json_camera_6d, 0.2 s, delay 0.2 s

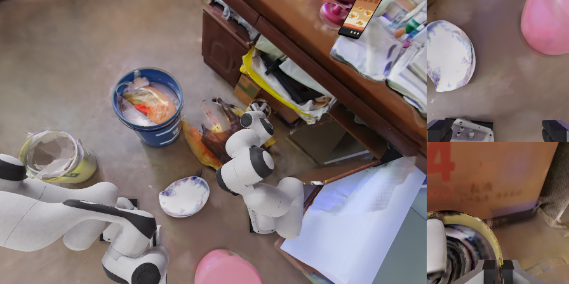R 318 -147 1252, 55 -13 82, 48 86 -18, 4. L -206 424 788, -12 28 95, 13 96 -26, 78. Camera 1200, 12 -28 -95
{"right": {"position": [0.318, -0.147, 1.252], "rotation": [0.685, -0.494, -0.536, 0.479, 0.859, -0.180], "gripper": 0.004}, "left": {"position": [-0.206, 0.424, 0.788], "rotation": [0.984, -0.090, 0.152, 0.129, 0.956, -0.264], "gripper": 0.078}}

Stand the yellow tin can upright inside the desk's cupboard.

{"right": {"position": [0.305, -0.126, 1.197], "rotation": [0.697, -0.472, -0.540, 0.437, 0.877, -0.201], "gripper": 0.000}, "left": {"position": [-0.205, 0.424, 0.789], "rotation": [0.984, -0.091, 0.153, 0.129, 0.956, -0.263], "gripper": 0.078}}
